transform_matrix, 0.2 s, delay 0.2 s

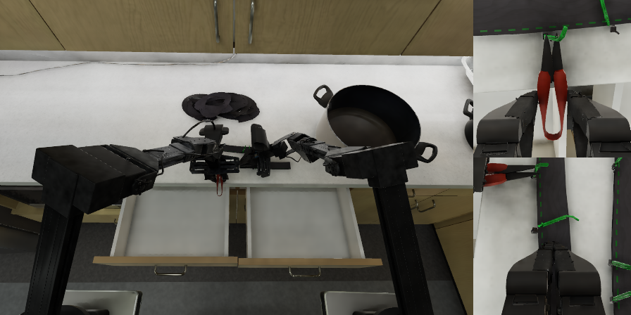R 468 -26 17, -1 75 -66, 100 1 0, 0. L 402 47 27, 0 -12 -99, 0 -99 12, 24. Camera 97 -4 766, 46 -1 -89, 1 -100 1
right matrix: -0.004 1.000 -0.012 0.468 0.660 0.012 0.751 -0.026 0.751 -0.005 -0.660 0.017; gripper: 0.000
left matrix: 1.000 -0.002 0.004 0.402 -0.001 -0.993 -0.115 0.047 0.004 0.115 -0.993 0.027; gripper: 0.024

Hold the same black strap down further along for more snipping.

right matrix: 0.003 1.000 -0.026 0.464 0.672 0.017 0.740 -0.029 0.740 -0.020 -0.672 0.011
left matrix: 1.000 -0.003 0.002 0.402 -0.003 -0.993 -0.116 0.047 0.002 0.116 -0.993 0.026; gripper: 0.022
